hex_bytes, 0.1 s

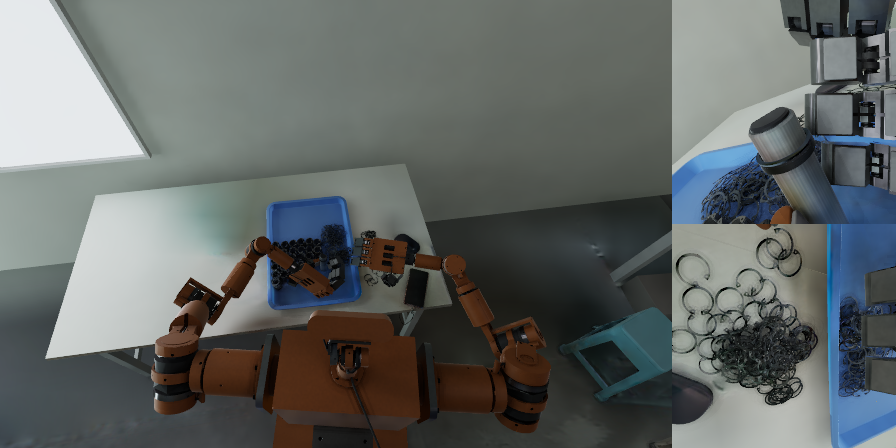R 166 1277 648, 26 94 21, 44 8 -90, 79, tips -130 -44 139, -183 -133 129, -160 -163 127, -134 -188 114. L -50 1333 710, 24 11 97, 96 -20 -21, 25, tips -135 63 126, -131 103 123, -96 118 121, -72 142 109. Camera 1399, 0 83 56, 100 0 0

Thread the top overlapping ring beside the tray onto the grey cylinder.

81F8368437FF81A7D34E0800800800800800800800800800800800800800800800800800800CCB800800800800800800800800800800800800
